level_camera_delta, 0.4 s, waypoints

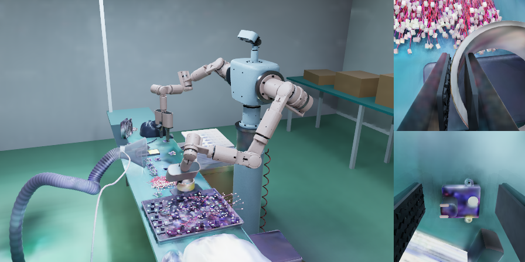R -222 852 2214, 0 100 0, -73 0 68, 56. L -95 833 1538, -21 74 64, 95 -1 32, 9. Camera 891, 0 34 94, 100 0 0

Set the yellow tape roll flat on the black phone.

R500517500500500500500 L499508500500501500491
